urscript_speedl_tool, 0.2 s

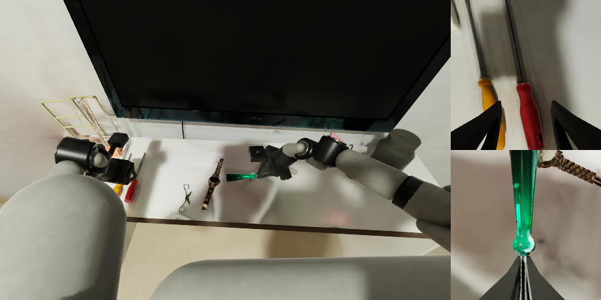R 113 567 438, -53 85 6, -11 -14 98, 5. L -308 560 431, 12 89 44, 98 -4 -18, 47. Base. Camera 628, 0 72 70, 100 0 0

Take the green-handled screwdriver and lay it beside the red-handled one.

speedl(in_tool([0.041, 0.066, -0.019, -0.36, 0.08, -0.53]), a=5) # right
rq_move(255) # right
speedl(in_tool([0.053, 0.194, -0.006, -0.49, -0.12, 0.48]), a=5) # left
rq_move(121) # left
set_base([0.000, 0.000, 0.00])
